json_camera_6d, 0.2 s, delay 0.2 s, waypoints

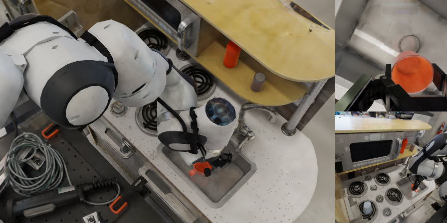R 101 151 1204, -3 44 90, 97 24 -8, 58. Camera 1155, 0 -43 -90
{"arm": {"position": [0.101, 0.151, 1.204], "rotation": [0.247, -0.867, 0.433, 0.968, 0.235, -0.082], "gripper": 0.058}}

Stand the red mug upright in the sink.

{"arm": {"position": [0.110, 0.157, 1.227], "rotation": [0.286, -0.867, 0.408, 0.958, 0.261, -0.117], "gripper": 0.018}}
